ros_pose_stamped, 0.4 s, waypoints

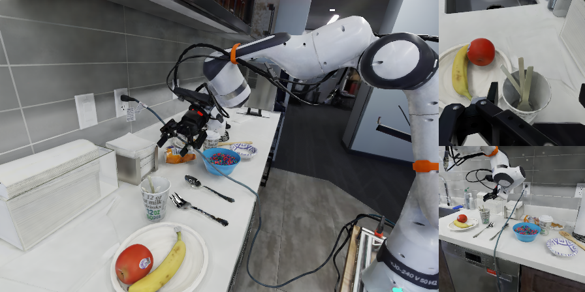R 641 259 206, -7 84 -54, 100 8 0, 89. Camera 202 643 491, 51 -76 -40, -79 -60 11
pose: {position: {x: 0.6407, y: 0.2588, z: 0.2062}, orientation: {x: -0.598, y: -0.643, z: -0.324, w: 0.352}}
gripper: {position: 0.0886}

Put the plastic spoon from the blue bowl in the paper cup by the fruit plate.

pose: {position: {x: 0.6397, y: 0.2579, z: 0.2058}, orientation: {x: -0.599, y: -0.642, z: -0.326, w: 0.351}}
gripper: {position: 0.0882}
